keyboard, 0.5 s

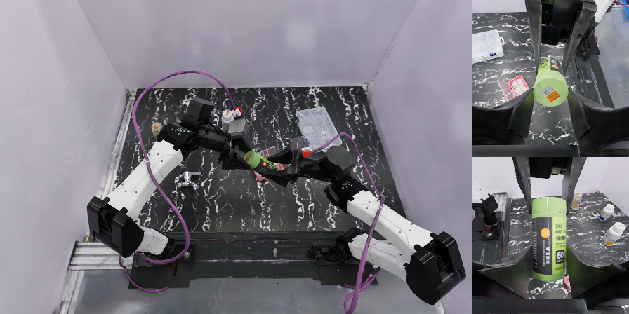R 84 707 372, -98 2 22, 21 -4 98, 49. L 27 671 383, 93 33 -13, -11 -7 -99, 49. Camera 952, -1 87 50, 100 2 0

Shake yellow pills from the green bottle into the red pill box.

R> a1 s1 x42 L> w1 x45
